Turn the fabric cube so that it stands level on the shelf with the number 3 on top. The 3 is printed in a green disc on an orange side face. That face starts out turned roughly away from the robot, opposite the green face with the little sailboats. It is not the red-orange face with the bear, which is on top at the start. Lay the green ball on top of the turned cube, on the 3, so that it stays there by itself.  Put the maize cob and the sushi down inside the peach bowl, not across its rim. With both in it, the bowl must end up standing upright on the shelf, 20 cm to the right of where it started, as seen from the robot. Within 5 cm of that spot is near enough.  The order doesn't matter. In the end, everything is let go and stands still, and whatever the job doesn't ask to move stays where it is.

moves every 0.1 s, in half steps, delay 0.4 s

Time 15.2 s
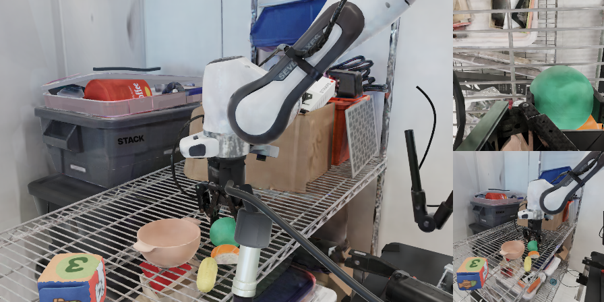C516 R499607457500600500582500443058e584472410

R420402385497504494490e456434441
R413430376497504494490e442452443
R409446375497504494490
R404458381497504494490
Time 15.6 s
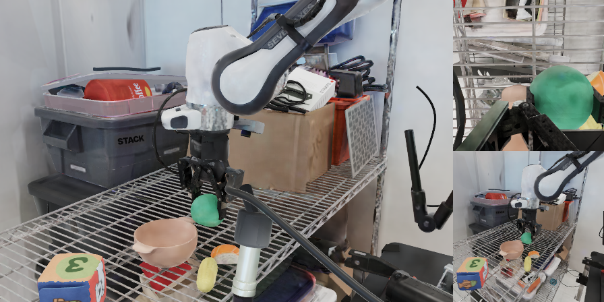C516 R489592454497600501582503443058e583467407

R403462389499504494490
R399468394499504494490
R393474394497504494490
R392490398494506495490
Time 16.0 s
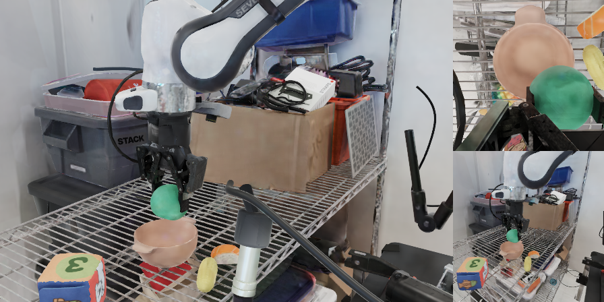C516 R473582436497600501582502443058e574462400

R394502402494506495490
R412522422494506495490e422552461
R428534438494506495490
R454538463494506495490
